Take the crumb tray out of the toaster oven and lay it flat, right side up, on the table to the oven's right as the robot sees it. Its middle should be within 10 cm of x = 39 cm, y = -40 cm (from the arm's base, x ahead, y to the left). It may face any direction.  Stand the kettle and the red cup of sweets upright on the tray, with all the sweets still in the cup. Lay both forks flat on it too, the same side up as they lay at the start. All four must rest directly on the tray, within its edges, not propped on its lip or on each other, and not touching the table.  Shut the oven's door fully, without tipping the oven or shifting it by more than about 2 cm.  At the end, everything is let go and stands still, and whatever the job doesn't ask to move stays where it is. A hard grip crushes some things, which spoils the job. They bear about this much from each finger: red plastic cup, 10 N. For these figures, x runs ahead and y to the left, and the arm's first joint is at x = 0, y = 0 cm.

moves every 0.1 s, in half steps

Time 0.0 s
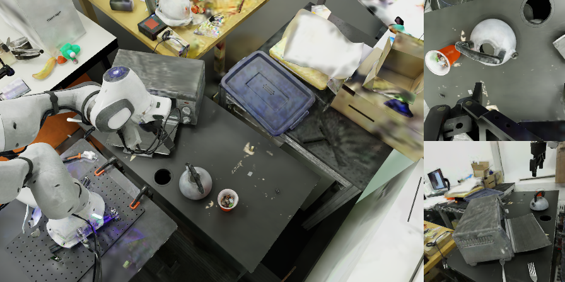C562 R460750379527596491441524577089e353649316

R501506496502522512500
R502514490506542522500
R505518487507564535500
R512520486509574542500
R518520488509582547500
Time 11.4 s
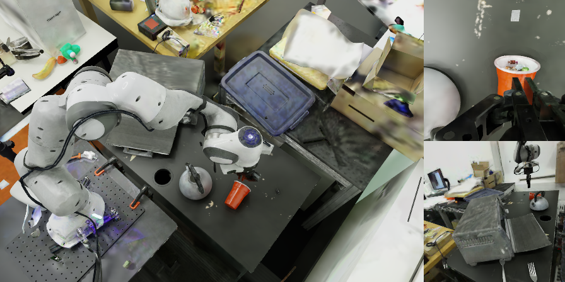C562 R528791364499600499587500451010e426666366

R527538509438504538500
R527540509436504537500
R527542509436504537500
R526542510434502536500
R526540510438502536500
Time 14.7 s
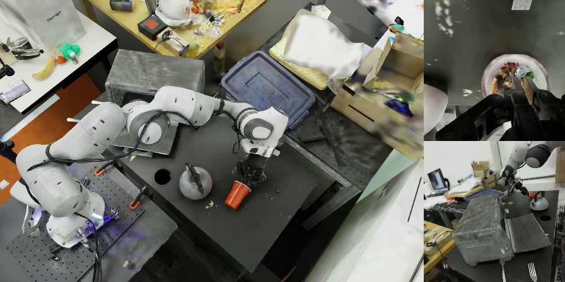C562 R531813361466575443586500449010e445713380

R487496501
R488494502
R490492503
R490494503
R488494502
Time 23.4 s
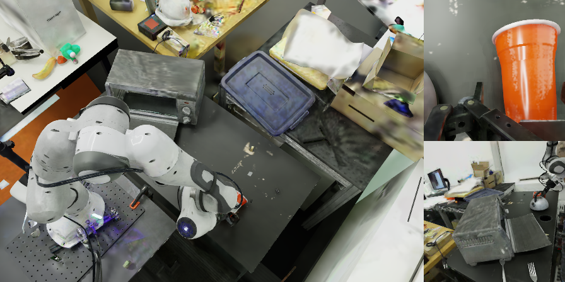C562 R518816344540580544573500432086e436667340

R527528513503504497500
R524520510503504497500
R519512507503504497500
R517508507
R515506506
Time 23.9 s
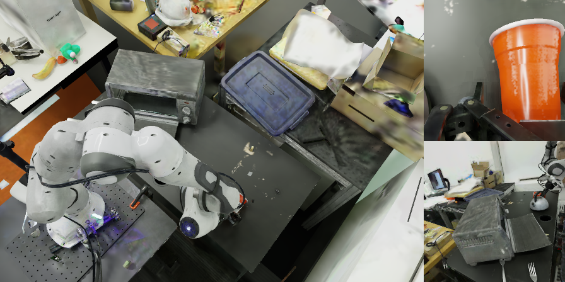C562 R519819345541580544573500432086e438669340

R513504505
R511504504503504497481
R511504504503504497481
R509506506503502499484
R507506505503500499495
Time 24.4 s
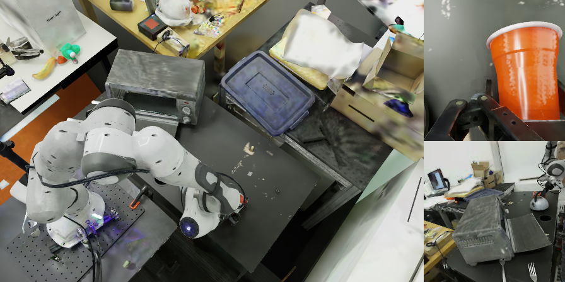C562 R520819345542579544572500431067e439670341

R511504511
R517502517
R522500522
R524498527
R524500527
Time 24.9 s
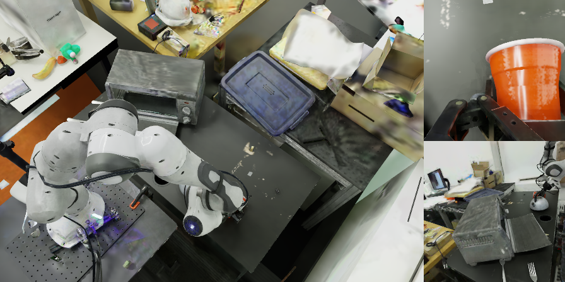C562 R524819349543578546573500432068e440671341

R522500526
R515502517
R508502507496504505500
R506498502496504505500
R504494501496504505500
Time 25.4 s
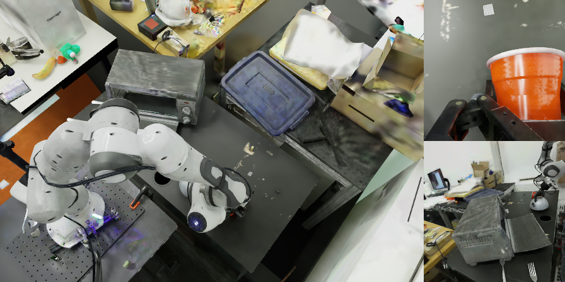C562 R527819352543578546574500432068e441672343

R504490501496504505500
R501486503496504505500
R499480502496504505500
R498474499498502506500
R496474499
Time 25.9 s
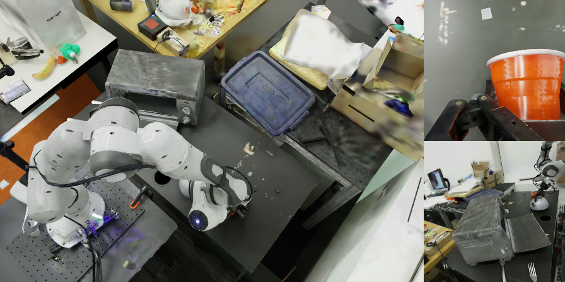C562 R528818352543578546573500431068e441672343

R494476498
R493478497
R493478497
R491480496
R491480496
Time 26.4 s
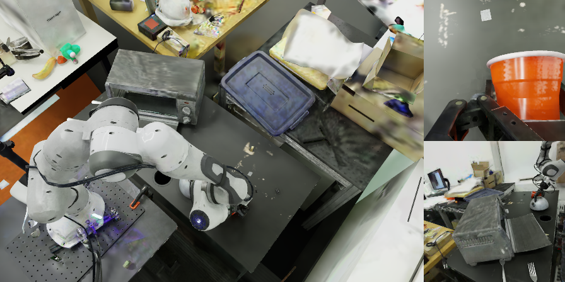C562 R528817352542578545573500431068e440672343

R492480499
R489486500
R488492502
R489498500
R492502499
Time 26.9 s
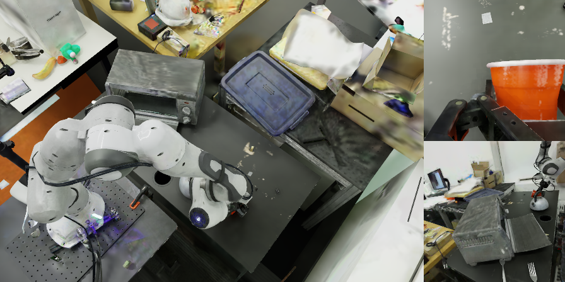C562 R528815352542579545572501431068e439670343

R496504499
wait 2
R504502500
R504502500
R504502500
R504502500
R504502500
R504502500
R504502500
R506496502506500491500
R509492504512500486500
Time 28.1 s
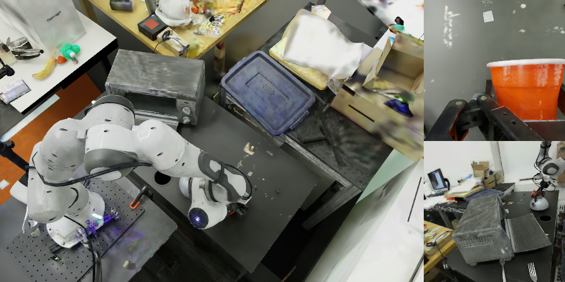C562 R527815352542579545572501431068e438670343

R510488506520500478500
R509486506525502475500
R506486500525502475500
R506488500525502475500
R507488503525500475500
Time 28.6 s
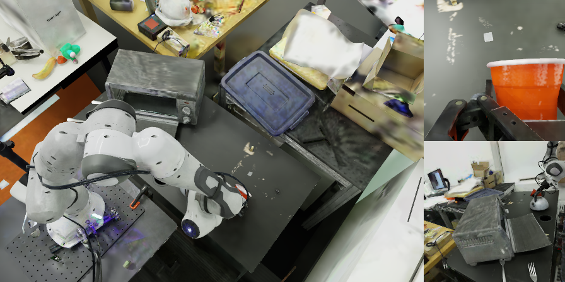C562 R529812354552566555572501431068e439670339

R509490506526500474500
R509492506526502474500
R509492504524502473500
R509494504523504475500
R509492506522504477500
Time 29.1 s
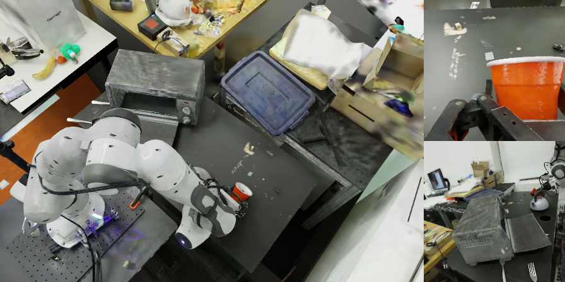C562 R530809356559548564573501432068e441672335

R510492506519504480500
R510492506516504483500
R510490506510504487500
R512490507506504491500
R512488507505504493500
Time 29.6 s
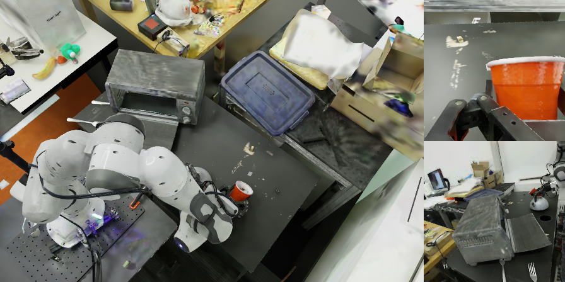C562 R531808357562540567573501432068e443674333

R513486505504504495500
R514482503502504494500
R513480501502504494500
R513478501502504494500
R511476500501504496500
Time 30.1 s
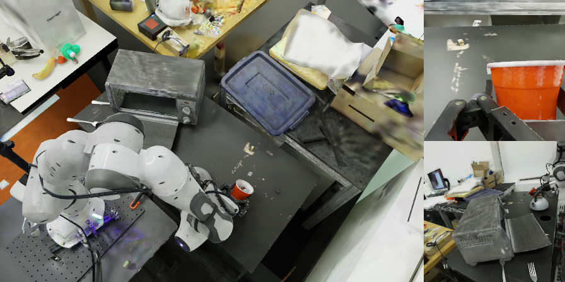C562 R531807358562539568574501432068e443674333

R511478500501504496500
R509482499501504496500
R507486499
R505488498
R505490498
R505490498
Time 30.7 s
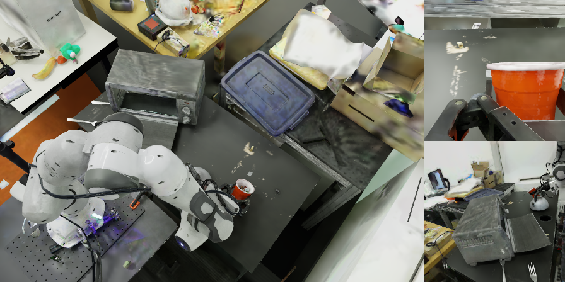C562 R532805358562539568573500432068e442673333

R505490498
R503492497
R500496496
R497498497
R496502499
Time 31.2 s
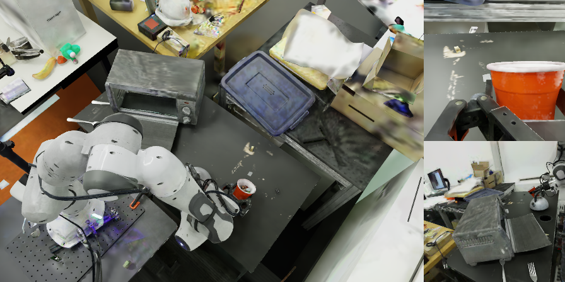C562 R533804358564537567572500431068e442673332

R496502500
R497502501
hold
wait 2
R499498513493494508500
R499498523486486514500
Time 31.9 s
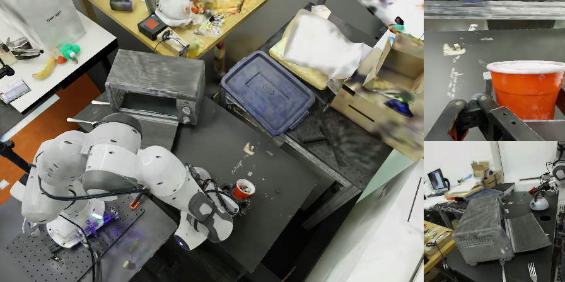C562 R532805358563540566573499431068e441672332

R499496540480478518500
R503492551479470520500
R508494561482466519500
R510498566485464516500
R512506567489464511500
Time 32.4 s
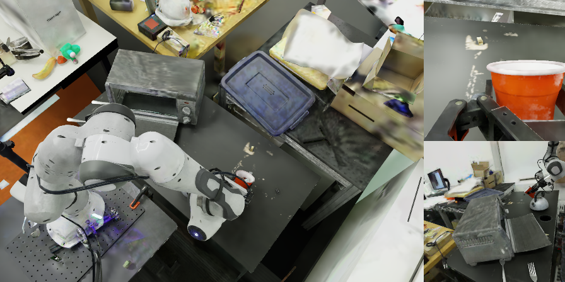C562 R532802366548552571583498444068e439669337

R512512567494464509500
R512516567503464503500
R514522568512466503500
R513526570524468499500
R514530568531468497500
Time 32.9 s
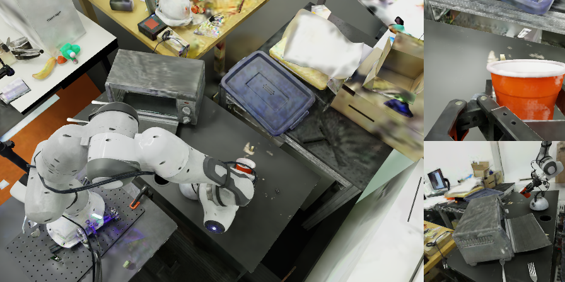C562 R532799381532548581593498464068e441673339

R513530565536470497500
R514528562537470493500
R514528557535472494500
R512526556533472494500
R512526552527474496500
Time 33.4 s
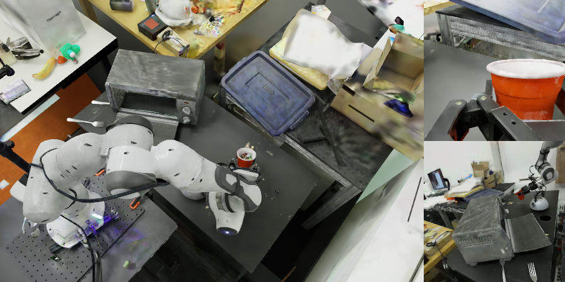C562 R534800392522529593597500477068e449683336

R509524549523476496500
R505524536518480499500
R502522527513484501500
R499522514508486501500
R498522506506488502500
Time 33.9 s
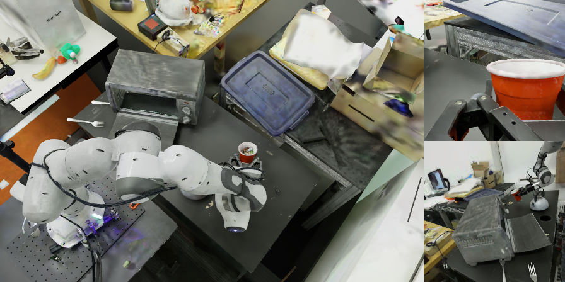C562 R535800398516521596599499484068e453690336

R495520502506490502500
R494520500505492504500
R491520501505492504500
R491522501505492504500
R494520500503494503500
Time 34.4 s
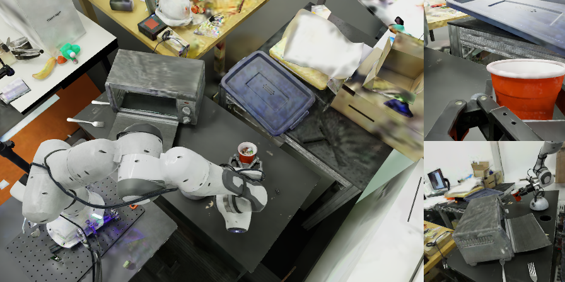C562 R535801398514520597599499486068e453692336

R498516499503496503500
R502508501
hold
R502496501
R500494500
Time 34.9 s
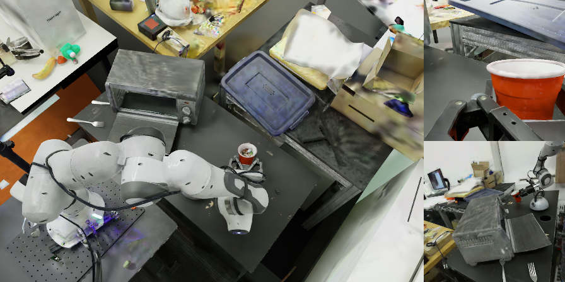C562 R535803398512519597599500487068e455695335

R497496501
R496496500
R496496500
R496496500
R496496500
R496496500
R496496500
R496496500502500501500
R496496500504500500500
R497498501506500500500
R498500499507500499500
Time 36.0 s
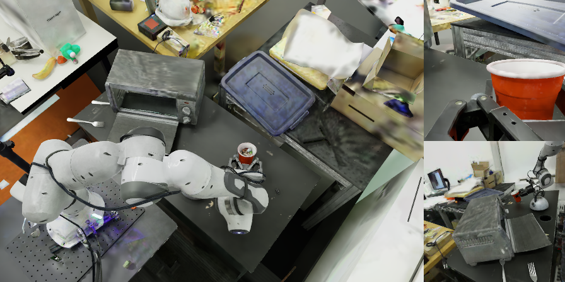C562 R535802398512517598599501488068e455695335

R501504498507502499500
R503508497
R505512498
R505514498
R507512499
R507512499
R507512499
R507512499
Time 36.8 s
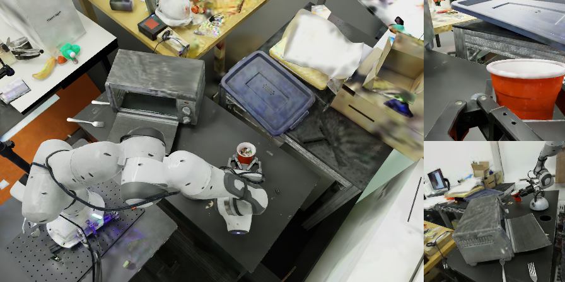C562 R534802398511516598599501488068e455695335

R508512497503502497519
R510510497503502497519
R510508497503502497515
R511506500501502496506
R510504502
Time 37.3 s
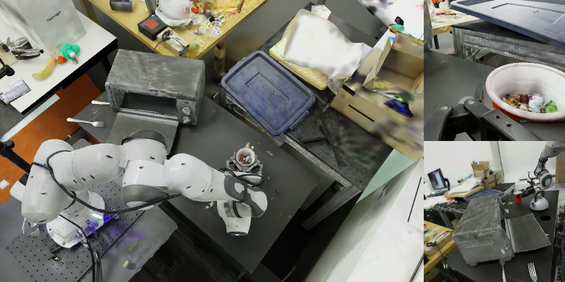C562 R534803398512515598599501487086e455697334

R507502503
R503500503
hold
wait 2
R496500479
R494498457
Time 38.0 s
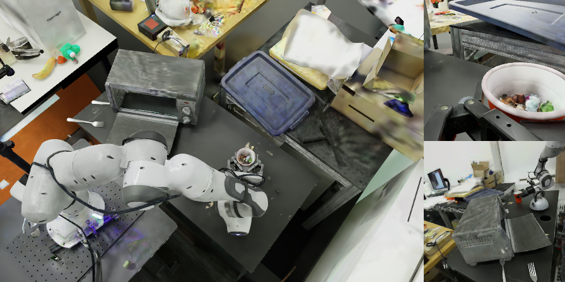C562 R535804398513514598599500487086e455697333

R489496431497500503500
R484492412493498501500
R477480402486496503500
R473468401479496504500
R469430415469496507500
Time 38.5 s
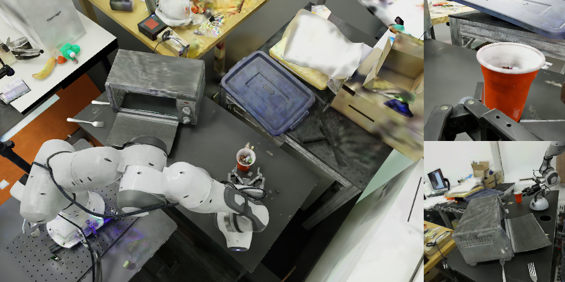C562 R536804384514519597599499486086e455696329

R464398429462496509500
R429390472453484505500
R396394508447474503500
R356416548445464497500
R329436572445458491500
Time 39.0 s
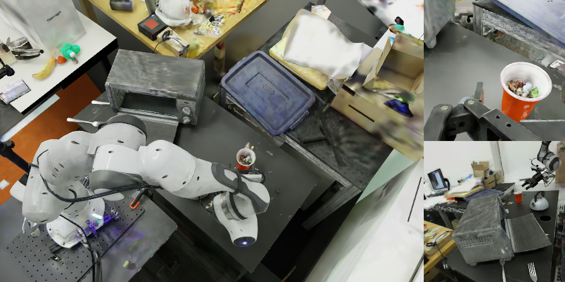C562 R526788380500543590600495502086e442674334

R315458579448456484500
R309470574453456477500
R307480567459454467500
R307486563464452460500
R310488562467450454500
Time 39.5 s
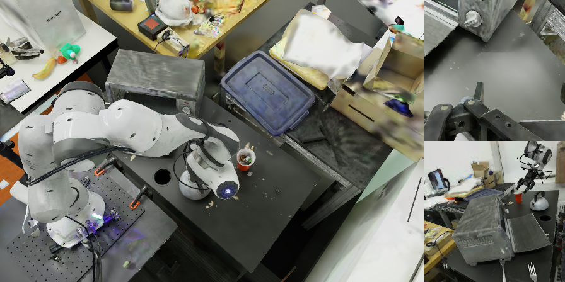C562 R496785399485566574592482534086e422657344

R310488560465450452500
R313488559466448450460
R315486558467446448460
R321484554468446446460
R327484551468446446460
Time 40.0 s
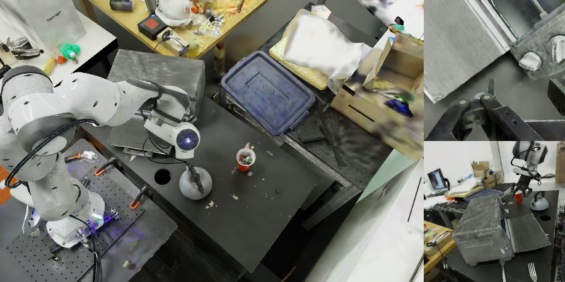C562 R464785417485582555568468566058e401647347

R331484551468446446460
R336486551470446447460
R342486551471448450470
R347486553472450450480
R376512541478460457490
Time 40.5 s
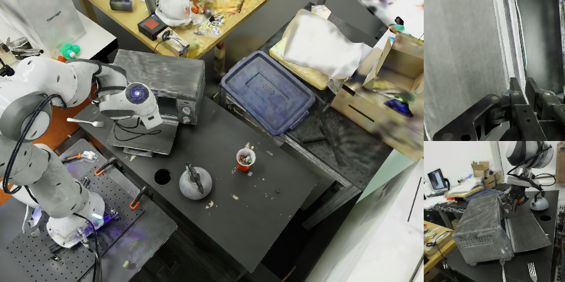C562 R432785432496594534529468590013e386644349

R401538532483470463500
R447564509490482477500
R482582497494492487500
R503566493498496495500
R510544496
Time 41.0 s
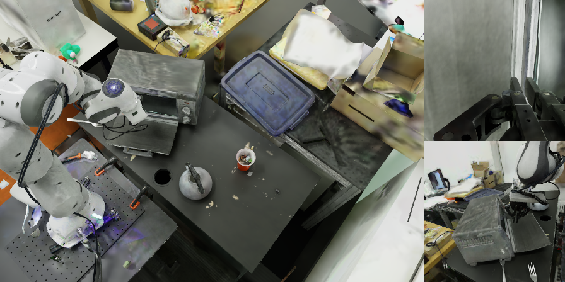C562 R421796434504596528516471594013e388646356

R510518502
R510500506
R509494506
R509492504
R506494500
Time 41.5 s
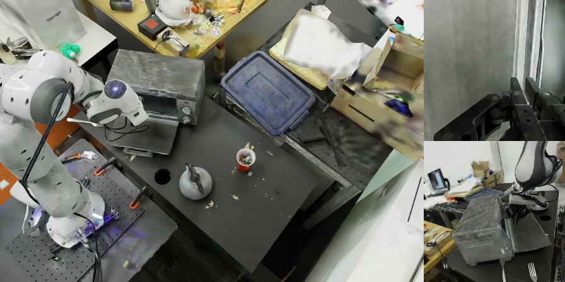C562 R422797435504596529516471594013e391647359

R505496498
R503498497
hold
hold
hold
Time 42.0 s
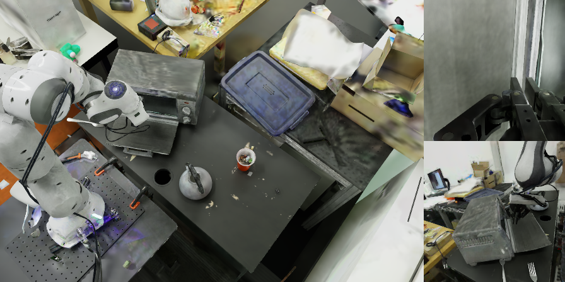C562 R423797435504596529515471594013e392648359

hold
R501510513507502494500
R503524529515504489500
R504536545517504490500
R504548555516504493500e650568551
R506548561513504501500
